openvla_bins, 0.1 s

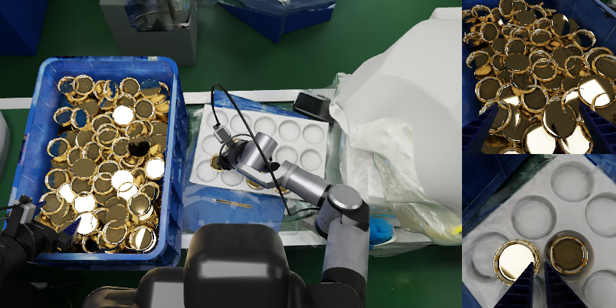R -11 0 1320, -33 -8 94, 78 -59 22, 15. L -428 144 979, 33 -47 82, 92 37 -16, 103. Camera 1304, -1 -36 -93

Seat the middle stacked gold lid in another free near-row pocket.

128 129 133 128 128 128 40 128 128 128 128 128 128 255
